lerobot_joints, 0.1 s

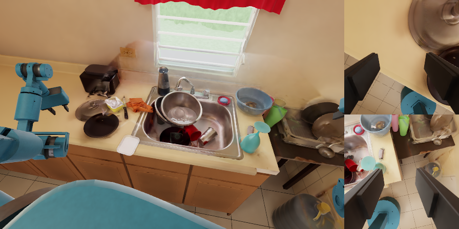R joints 165 -90 72 83 19 -124 -154, 626 -378 391, 51 5 -86, 0 -100 -6, 40. L joints -114 -62 67 -89 -13 107 -18, 435 808 136, 21 16 -96, 70 -72 3, 58. Torso joints 419. Base. Head 22 45. Camera 57 24 765, 67 25 -70, 37 -93 3
{"right_j1.pos": 165.3, "right_j2.pos": -89.8, "right_j3.pos": 71.8, "right_j4.pos": 82.6, "right_j5.pos": 19.2, "right_j6.pos": -123.7, "right_j7.pos": -154.1, "right_grip.pos": 55, "left_j1.pos": -114.0, "left_j2.pos": -61.7, "left_j3.pos": 66.6, "left_j4.pos": -89.2, "left_j5.pos": -12.6, "left_j6.pos": 107.3, "left_j7.pos": -17.9, "left_grip.pos": 80, "t1.pos": 419.1, "forward.pos": 0.0, "left.pos": 0.0, "turn_left.pos": 0.0, "pan.pos": 21.9, "tilt.pos": 45.0}

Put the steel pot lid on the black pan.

{"right_j1.pos": 165.3, "right_j2.pos": -89.8, "right_j3.pos": 71.8, "right_j4.pos": 82.6, "right_j5.pos": 19.2, "right_j6.pos": -123.7, "right_j7.pos": -154.1, "right_grip.pos": 54, "left_j1.pos": -114.0, "left_j2.pos": -61.7, "left_j3.pos": 66.6, "left_j4.pos": -89.2, "left_j5.pos": -12.6, "left_j6.pos": 107.3, "left_j7.pos": -17.9, "left_grip.pos": 80, "t1.pos": 419.1, "forward.pos": 9.4, "left.pos": -3.3, "turn_left.pos": -0.4, "pan.pos": 21.9, "tilt.pos": 44.9}
